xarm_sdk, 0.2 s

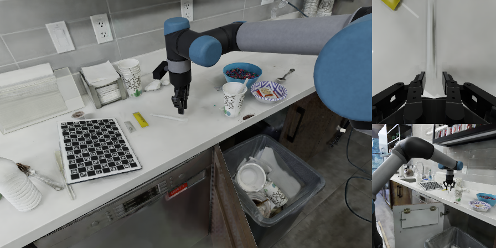R 756 198 57, -1 0 -100, 65 -76 0, 29. Camera 179 514 524, 67 -38 -64, -52 -85 -5
arm.set_servo_cartesian([756.4, 198.3, 56.7, -179.9, 0.4, 40.2])
arm.set_gripper_position(288)

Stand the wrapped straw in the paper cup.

arm.set_servo_cartesian([748.0, 199.8, 35.4, -179.8, 0.4, 40.2])
